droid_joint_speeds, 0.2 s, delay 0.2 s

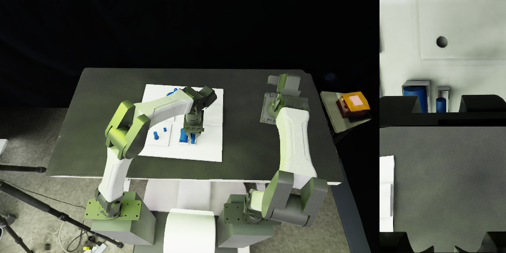R joints -11 73 65 -48 -1 -1, 290 -306 168, 55 -10 -83, -18 -98 0, 29. L joints -44 121 96 -57 -7 -40, 286 -33 44, 18 -1 -98, -5 -100 0, 12. Camera -172 -42 878, 52 3 -85, 3 -100 -1

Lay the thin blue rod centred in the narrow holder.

[0.00, 0.00, 0.00, 0.00, 0.00, 0.00, 0.61, 0.01, 0.00, 0.00, -0.01, 0.00, 0.00, 1.00]
